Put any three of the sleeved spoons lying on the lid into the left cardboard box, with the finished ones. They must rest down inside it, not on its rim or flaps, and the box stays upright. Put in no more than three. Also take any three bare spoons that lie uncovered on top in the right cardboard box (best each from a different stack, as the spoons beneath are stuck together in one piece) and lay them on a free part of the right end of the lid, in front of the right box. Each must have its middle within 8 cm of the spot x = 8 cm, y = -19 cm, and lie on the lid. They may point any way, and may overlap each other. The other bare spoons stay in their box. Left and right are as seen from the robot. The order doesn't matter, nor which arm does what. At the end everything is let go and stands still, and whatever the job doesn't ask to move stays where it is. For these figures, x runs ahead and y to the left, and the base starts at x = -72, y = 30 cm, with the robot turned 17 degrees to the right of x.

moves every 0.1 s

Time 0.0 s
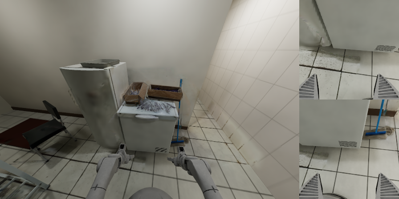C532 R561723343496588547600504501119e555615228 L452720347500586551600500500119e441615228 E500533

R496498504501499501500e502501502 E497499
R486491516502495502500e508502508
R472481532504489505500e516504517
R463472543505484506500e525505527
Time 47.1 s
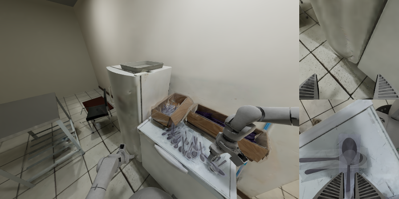C530 R602658316500600500406500467022e631529260 L448710350500586551600500499119e437605231 E500533

R501508501
R501507501
R500506502
R500506502
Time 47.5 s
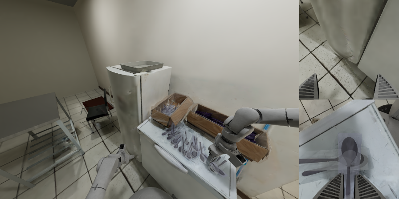C530 R602661316500600500406500467022e631529261 L448710350500586551600500499119e437605231 E500533

R501503501500500500495
R501501501500500500495
R501500502501500500494
R500500502501500500494
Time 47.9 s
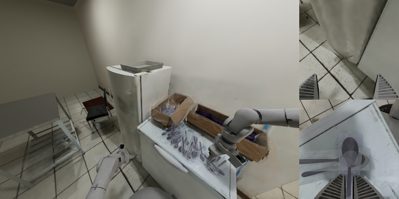C530 R603661316500600500406500467014e631529261 L448710350500586551600500499119e437605231 E500533

R499500501500500500494
R500500501500500500495
R500500502500500500495
R500500501500500500495
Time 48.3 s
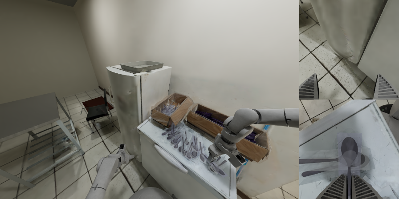C530 R603661317500600500406500467007e631529262 L448710350500586551600500499119e437605231 E500533

R500500500500500500495e500504497
R499500500500500500495e500504497
R501501495499500500495
R501496498500500500507
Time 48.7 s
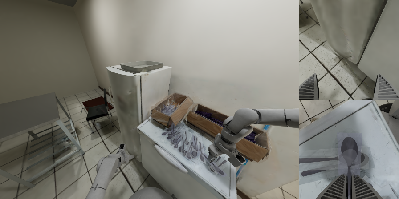C530 R602661317500600500405500467007e631530261 L448710350500586551600500499119e437605231 E500533

R501492500
R500488502
R500486501
R499485501
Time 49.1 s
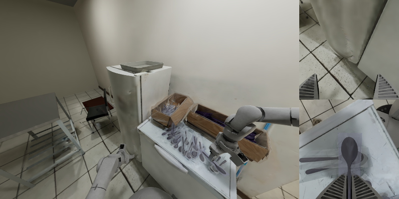C530 R603657317500600500406500467007e631530259 L448710350500586551600500499119e437605231 E500533

R499484502499501500500
R499485504498502498500e499487513
R500485507497503497500
R500486510496504496500
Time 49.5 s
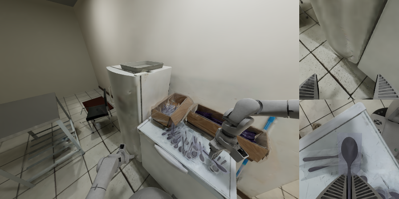C530 R601651317502600496404500471007e630525264 L448710350500586551600500499119e437605231 E500533

R500487510496505495500
R500489509495505495500
R499490509495505495500
R501495507497503497500
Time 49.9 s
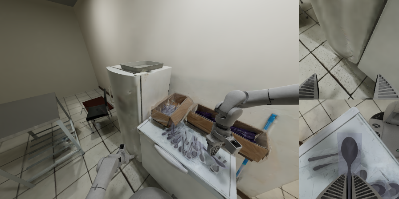C530 R601646320507599488402505479007e627518276 L448710350500586551600500499119e437605231 E500533

R501499504
hold
R498500501
R498500501
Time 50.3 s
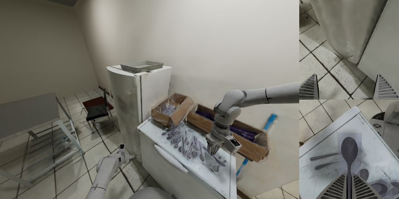C530 R601646320508599488402505479007e627517277 L448710350500586551600500499119e437605231 E500533

R498499501
hold
hold
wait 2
R499499509502501499500e499500502
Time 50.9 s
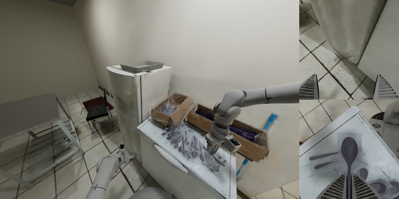C530 R601646321507599488402505479007e626517278 L448710350500586551600500499119e437605231 E500533

R496495535506506499500e495498510
R491489569511512500500e489497522
R485481599516516501500e483497531
R474474617518520503500e477500538
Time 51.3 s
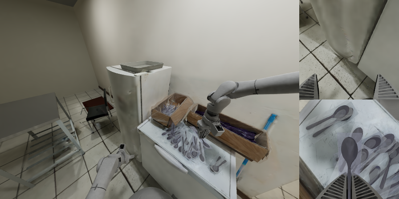C530 R594639353504600505400504499007e621517287 L449710350500586551600500499119e437605231 E500533

R460468624519523506500e471504542
R449465620518524509500e467508541
R442463609516523513500e465512538
R441466592513522515500e465515533
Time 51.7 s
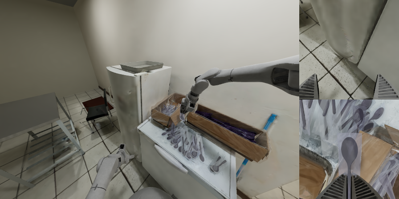C530 R571621401493595530406483531007e609520303 L448710350500586551600500499119e437605231 E500533

R447472570509520514500e468516527
R459481548505516512500e473514520
R476491526502510507500e483509512
R492498510500504502500e492504505
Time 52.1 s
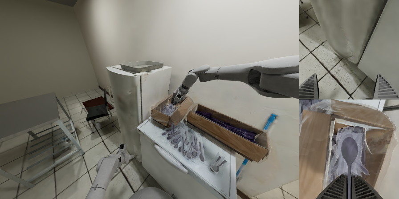C530 R556613419486591539417468546007e600524310 L448710350500586551600500499119e437605231 E500533

R498501502
hold
hold
hold
R499506501499501500500
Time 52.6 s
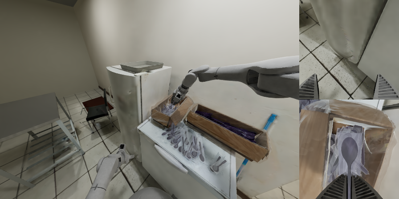C530 R556614420486591539418468547007e599525311 L448710350500586551600500499119e437605231 E500533

R498511502499503500500
R497514502499503500500
R498513504499503500500
R498513504498504500500
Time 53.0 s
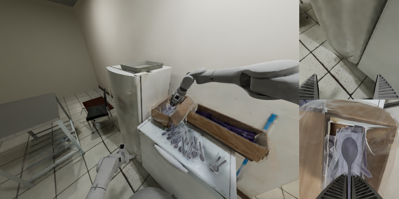C530 R555619420487592537420469551007e596528312 L448710350500586551600500499119e437605231 E500533

R498513504498504500500
R498514504499504500500
R498514504499504500500
R498514504498503500500
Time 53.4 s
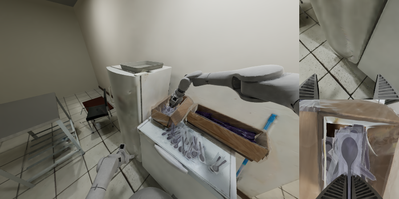C530 R554624422489593536423470555007e592531314 L449710350500586551600500499119e437605231 E500533

R498514504498503500500
R497514501
R498513501499502500500
R498511501
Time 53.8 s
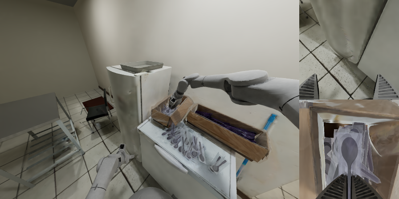C530 R554630423490594534424471558007e587535316 L449710350500586551600500499119e437605231 E500533

R498510500
R499505501500500500517
R501501501501500499517
R500500501501500500510
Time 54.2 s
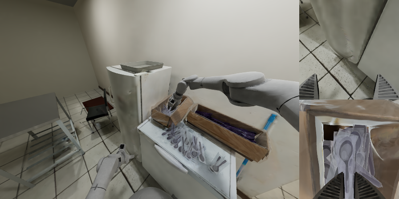C530 R553632422490594534424471558022e586536316 L449710350500586551600500499119e437605231 E500533

R502498502
R503498503
R502498502
R501499502
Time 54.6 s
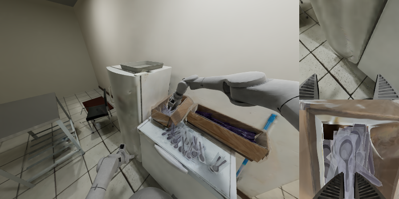C530 R553632422490593534424470558022e587536315 L448710350500586551600500499119e437605231 E500533

R501493501
R502488500
R501491500
R501490500
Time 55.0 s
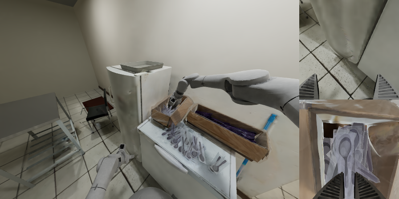C530 R554628423490593535424471558022e588534315 L448710350500586551600500499119e437605231 E500533

R501487498500499500500
R500489499
R501490498501498500500
R501488496501496500500
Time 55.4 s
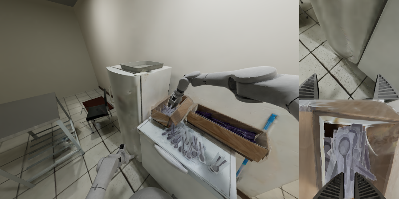C530 R554624422490593535423470556022e590532315 L448710350500586551600500499119e437605231 E500533

R502491497
R502490497501497500500
R502488496502496500500
R501491497
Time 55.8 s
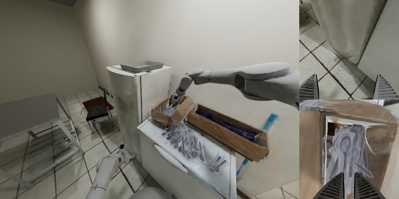C530 R555620421488592537421469552022e594529313 L448710350500586551600500499119e437605231 E500533

R502491496501498500500
R503488496501497500500
R502490498
R502491497501497500500
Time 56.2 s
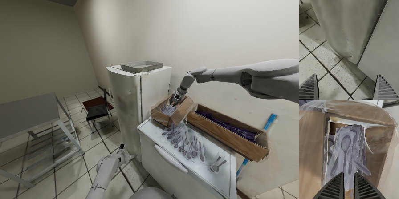C530 R556616420487592538419468550022e597526312 L448710350500586551600500499119e437605231 E500533

R502489495502496500500
R501491496501497500500
R500496499
hold
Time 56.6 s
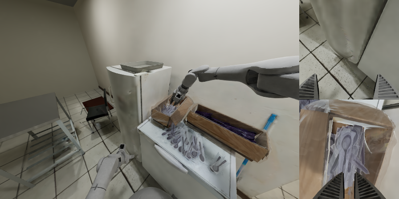C530 R556614420486591539418468547022e599525311 L448710350500586551600500499119e437605231 E500533

hold
R499501498
R499501498
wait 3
R503499501501502501500e503500498
R514496508501507503500e506501496
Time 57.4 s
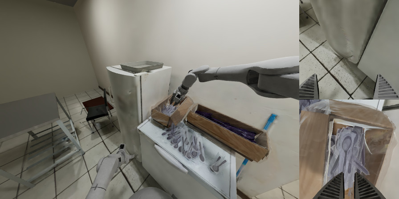C530 R557614420486591539419467548022e600525310 L448710350500586551600500499119e437605231 E500533

R530491518502515505500e507502495
R547488523503523506500e511504493
R564488523503530507500e514506490
R580490518501535509500e516507488
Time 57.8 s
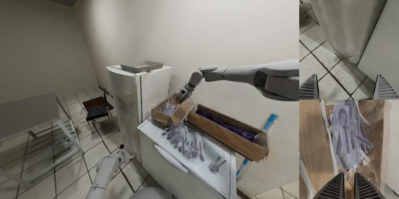C530 R576609428491588546443458571022e604526307 L448710350500586551600500499119e437605231 E500533

R594493509500539511500e517507487
R603497498499542512500e519507484
R607502483498544512500e520508482
R606507469496545513500e519508481
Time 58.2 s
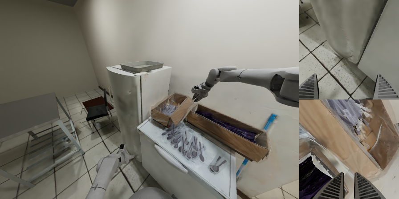C530 R616607425503589546500454589022e611529301 L449710350500586551600500499119e437605231 E500533

R599513455495544515500e518507481
R587515447494542515500e517507481
R574516441494539515500e515506482
R560517441494536514500e514506482
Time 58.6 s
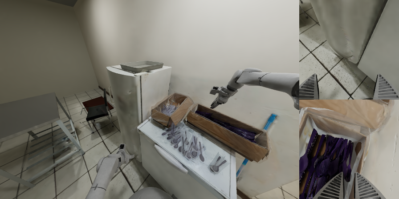C530 R648613405506593535558468575022e617531294 L449710350500586551600500499119e437605231 E500533

R546515445494531513500e511505485
R532512453495525511500e508504488
R521509464496519509500e507503490
R512506477498511506500e504501494
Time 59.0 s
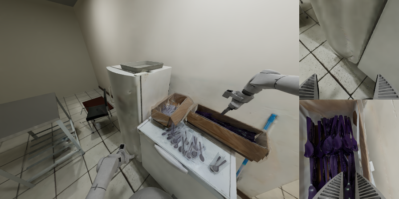C530 R659617388502596528582482554022e620533290 L449710350500586551600500499119e437605231 E500533

R506503490499505502500e502501496
R502501496
hold
hold
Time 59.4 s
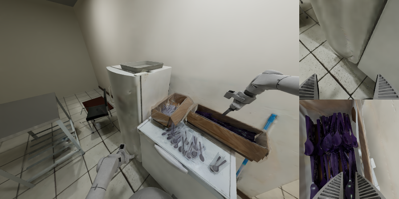C530 R660617387502596528584483552022e621533289 L449710350500586551600500499119e437605231 E500533

hold
hold
hold
hold
R500506501501500499500
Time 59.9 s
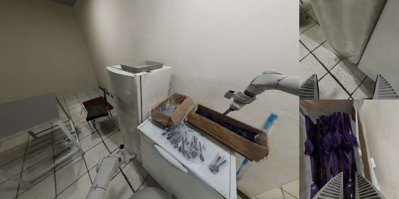C530 R660618387502596528584483552022e621533289 L449710350500586551600500499119e437605231 E500533

R500512502
R500509500
R501509502501499499500
R500512505
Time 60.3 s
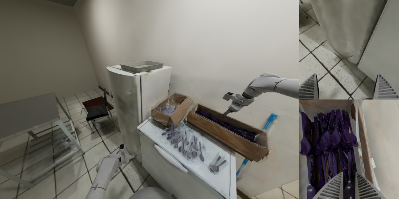C530 R660622387504596529583481552022e621535288 L449710350500586551600500499119e437605231 E500533

R498509502
R499509502502500499500e503502495
R499511505503500499500
R501509500
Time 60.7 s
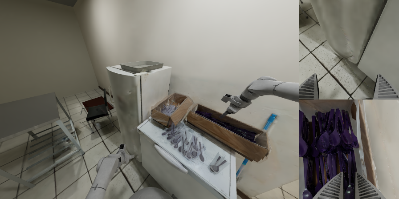C530 R660626389505595531583479552022e622536287 L449710350500586551600500499119e437605231 E500533

R500510500501500499500
R500512503
R499508502
R500508503501499499500
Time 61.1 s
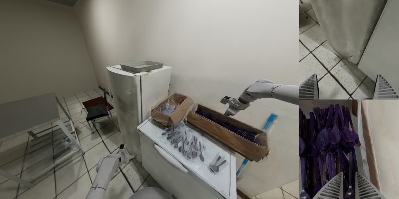C530 R660630389506595531583478552022e621538287 L449710350500586551600500499119e437605231 E500533

R499511505502499498500
R498509503
R499509502
R501512503502499500500
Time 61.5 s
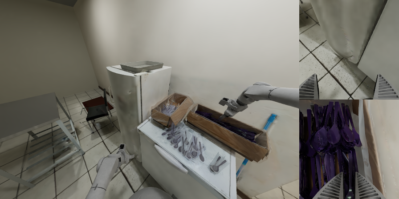C530 R660634390507594533582475552022e621539286 L449710350500586551600500499119e437605231 E500533

R501514504
R502515502
R501509502
R501507502
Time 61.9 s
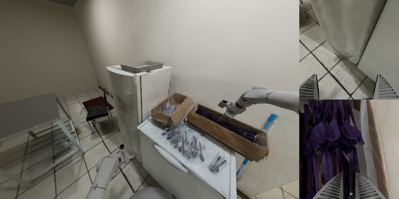C530 R661639390507594533582475552022e620542287 L449710350500586551600500499119e437605231 E500533

R501508504
R501508503
R500507503
R500506503
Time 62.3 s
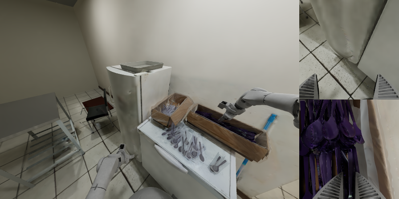C530 R662641391508594534582475552022e619544288 L449710350500586551600500499119e437605231 E500533

R499506502
R499504501500500500495
R499502501500500500495
R498501501500500501494
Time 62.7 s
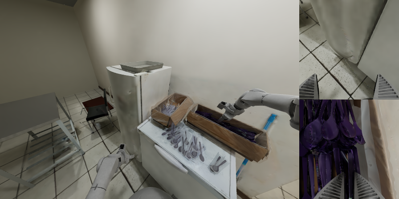C530 R662643391508594534582475552017e618545289 L449710350500586551600500499119e437605231 E500533

R499500500500500501494
R499500501500500500494
R499500501501500500495
R499500501501500500495
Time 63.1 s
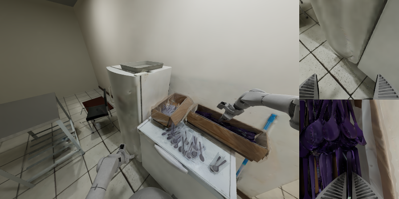C530 R661643392507594534582475552008e618545289 L449710350500586551600500499119e437605231 E500533

R502500499500500500495
R501499500500500500495
R501499500500500500495
R499496500500500500507
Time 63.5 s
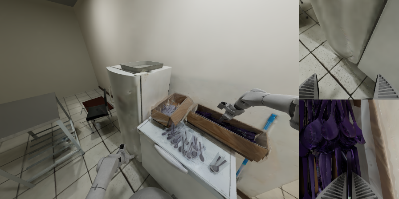C530 R662642392507594534582475552007e618545289 L449710350500586551600500499119e437605231 E500533

R498492499
R499488497
R500486497
R499485498
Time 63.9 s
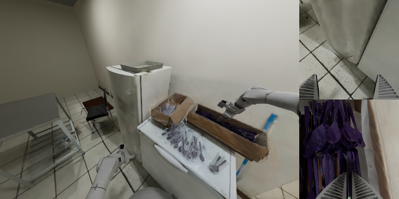C530 R660638391507594534582475552007e620542287 L449710350500586551600500499119e437605231 E500533

R499485497
R500490498
R499491497
R497490495499500499500
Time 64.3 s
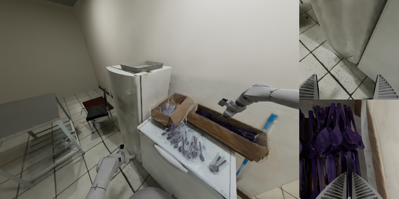C530 R659634390507594534582475552007e622539285 L449710350500586551600500499119e437605231 E500533

R499492497
R498491497499500500500
R496490493
R497493495
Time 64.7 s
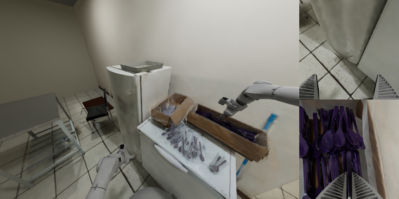C530 R657630389507594533581476553007e623537283 L449710350500586551600500499119e437605231 E500533

R497493495499499500500
R496491494
R497493496
R497493495499500499500
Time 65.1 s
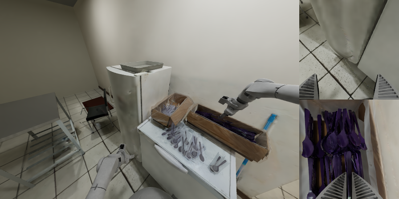C530 R655628387507594532581476554007e625536282 L449710350500586551600500499119e437605231 E500533

R495491493498500499500
R496493496
R497493495
R495491493498500500500
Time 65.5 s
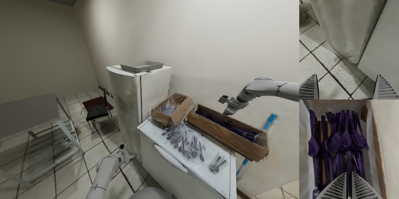C530 R653625385507595530580476555007e625534280 L448710350500586551600500499119e437605231 E500533

R497493495
R496492496
R494491494499499499500
R497493495
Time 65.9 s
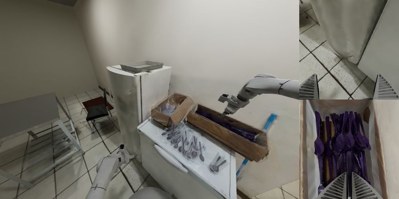C530 R651622383507595529580477556007e626533279 L448710350500586551600500499119e437605231 E500533

R496493495
R495491493498500500500
R497493495e501491500
R496492497e501491498
